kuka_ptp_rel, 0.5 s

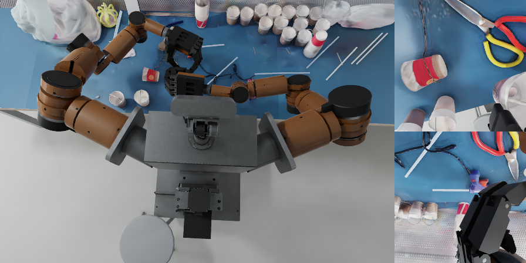R joints 143 -93 7 72 -73 -18 -119, 294 110 137, 78 5 -63, -36 -78 -51, 66, tips -94 -69 153, -118 -142 153, -91 -158 151, -37 -90 44, -19 -109 35. L joints -134 -72 -63 50 -121 -78 -112, 325 94 159, -61 19 -77, 21 -90 -38, 43, tips -94 77 146, -98 119 152, -75 138 150, -36 90 43, -18 109 36. Camera -225 2 1251, 22 1 -97, 5 -100 0

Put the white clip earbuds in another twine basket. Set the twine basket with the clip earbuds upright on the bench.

R: PTP_REL {A1 0.75, A2 0.35, A3 -0.96, A4 0.22, A5 0.34, A6 -0.69, A7 0.70}
R: GRIP(64.4)
L: PTP_REL {A1 7.85, A2 15.96, A3 -4.46, A4 26.88, A5 -0.15, A6 10.80, A7 -3.35}
L: GRIP(42.1)
